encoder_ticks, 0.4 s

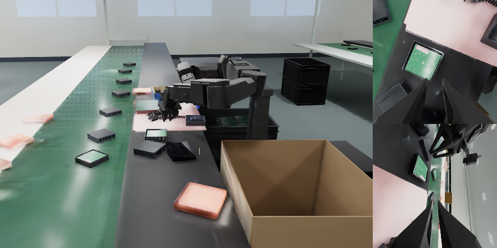R joints -76 43 96 -132 -1 2 46, 370 -20 141, 68 67 -30, 32 11 94, 11. L joints 97 -53 -103 109 89 -14 -57, 410 164 108, 16 -37 -91, -93 -36 -2, 31. Camera 475 1723 650, -10 -93 -34, -99 10 0
1185,2543,3137,542,2040,2070,2575,11,3155,1444,874,3286,3059,1893,1394,31

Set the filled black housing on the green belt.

1171,2661,3109,533,1924,2055,2448,10,3138,1465,864,3200,3018,1706,1414,32
